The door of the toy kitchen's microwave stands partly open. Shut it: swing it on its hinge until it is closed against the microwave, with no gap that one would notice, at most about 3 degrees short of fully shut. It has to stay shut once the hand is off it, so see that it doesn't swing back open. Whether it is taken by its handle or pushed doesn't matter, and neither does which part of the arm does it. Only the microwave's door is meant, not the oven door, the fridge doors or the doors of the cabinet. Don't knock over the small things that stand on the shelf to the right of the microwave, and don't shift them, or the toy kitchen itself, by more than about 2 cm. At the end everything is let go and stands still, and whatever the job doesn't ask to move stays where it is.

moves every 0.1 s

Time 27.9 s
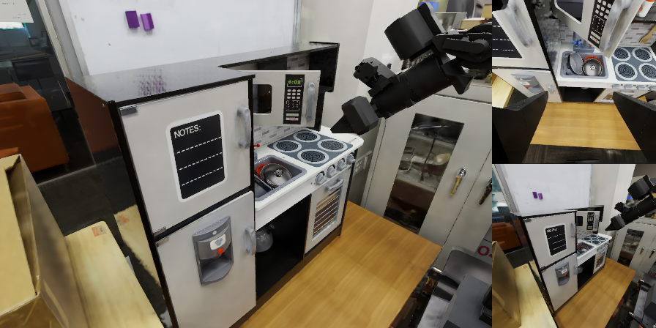C530 R551556385448567554572500569087

R493499507502501501460
R487498514504503503460
R477497525508505506460
R471496532511507508460
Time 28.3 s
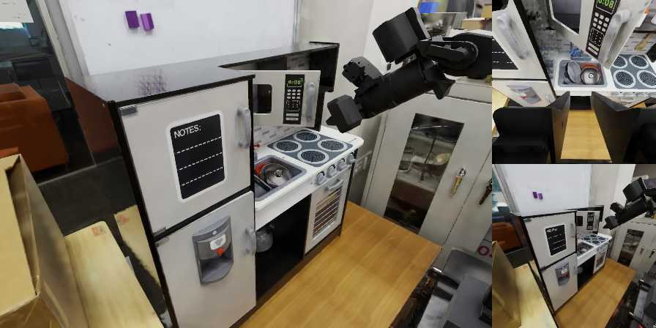C530 R544555392448559561575499566022

R468496537514509510472
R468495539516510511485
R471496541516510512500
R475496542516510512500
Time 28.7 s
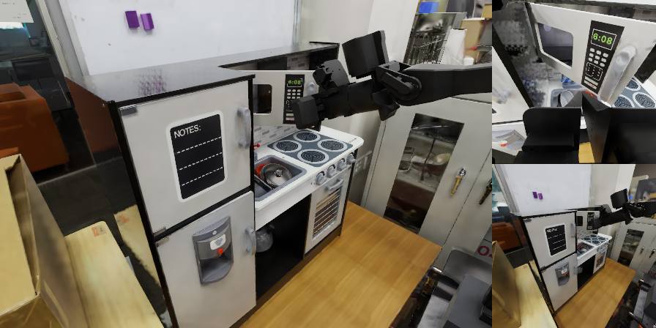C530 R532554408450536578584498555000

R484497539514509510500
R490498535512508509500
R498499530509506506500
R502500525506503504500
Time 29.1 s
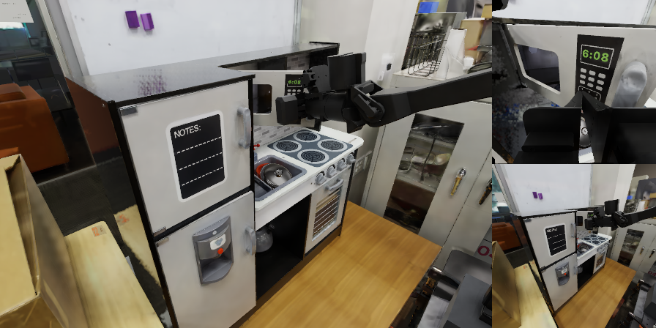C530 R529554422455519587589500546000

R503500525503501502500
R502499526
R500498530500499500500
R498499533
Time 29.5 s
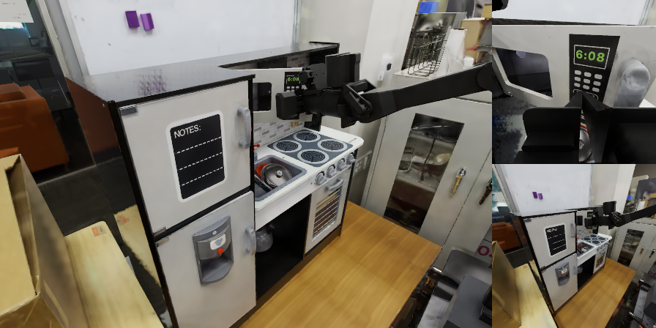C530 R529554433455517588589501546000

R496499536500498500500
R494499536500497500500
R490499536500497499500
R488499535500497499500
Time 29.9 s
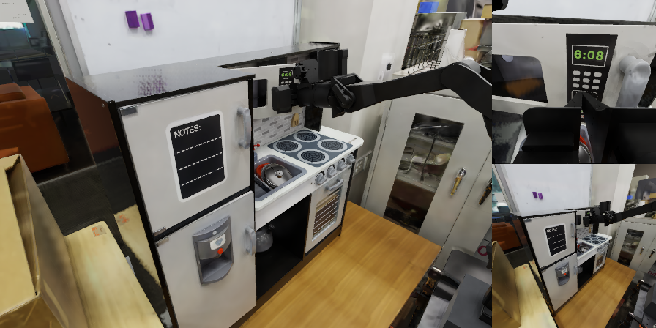C530 R527554448452517586587501549000

R486500534500497500500
R484499533500497500500
R484499527500497500500
R485499522500497500500
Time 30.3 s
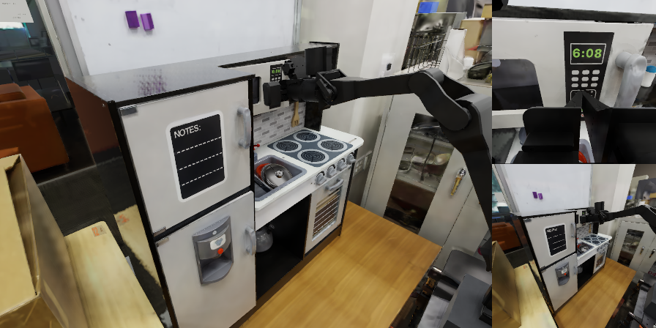C530 R521554460448518584585501552000

R488500514
R491499510500498500500
R494500507
R496499505
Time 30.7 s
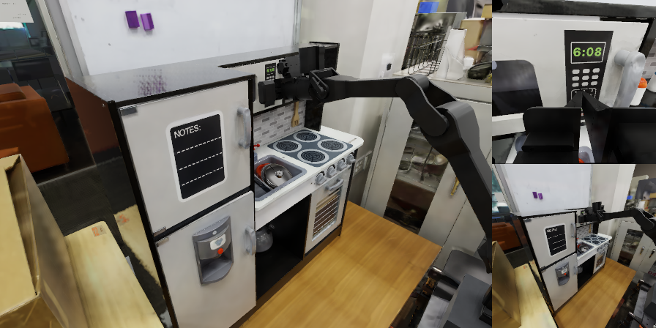C530 R517555464447518583584501554000

R497500502
hold
hold
hold
R504500493
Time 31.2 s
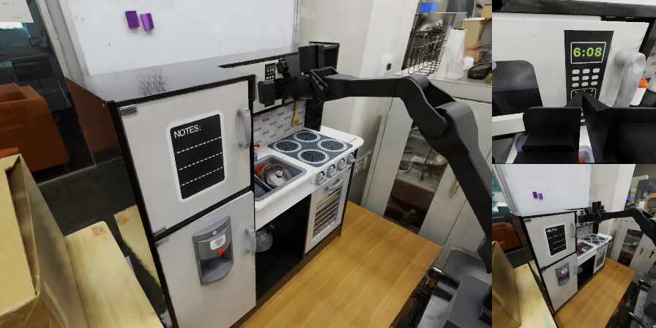C530 R518555464447519582584501554000

R509500485
R518500472501499500534
R524500463501499500534
R529499458501500500540
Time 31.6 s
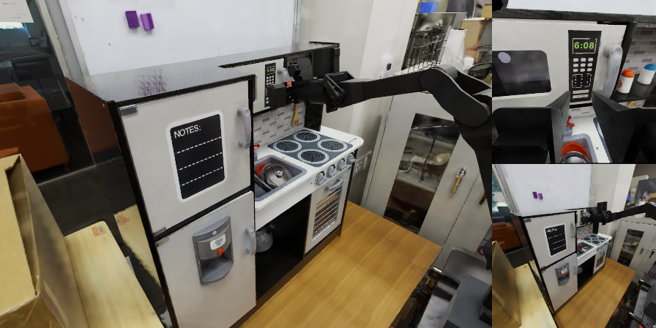C530 R525555452446518582584501555036

R529499457500500500540
R524500465500500500540
R517500473500500500526
R509500486500500500506
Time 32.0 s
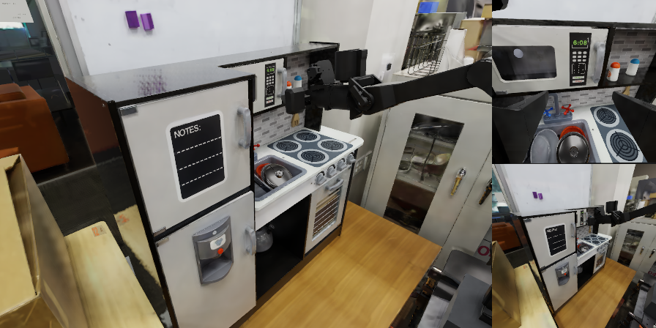C530 R533554439446517582584501555086

R503499495
hold
hold
hold
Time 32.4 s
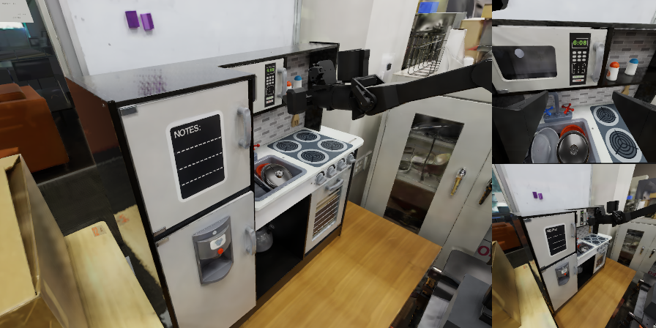C530 R534554439446517582584501555086

hold
hold
hold
hold
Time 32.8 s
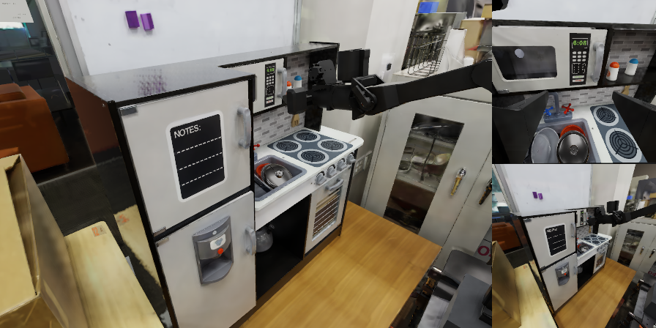C530 R534554439446517582584501555086

hold
hold
hold
hold
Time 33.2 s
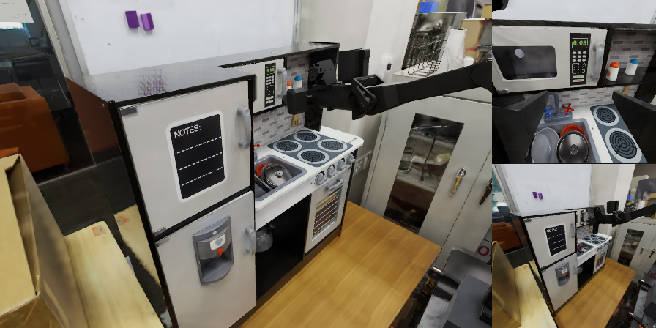C530 R534554439446517582584501555086

done
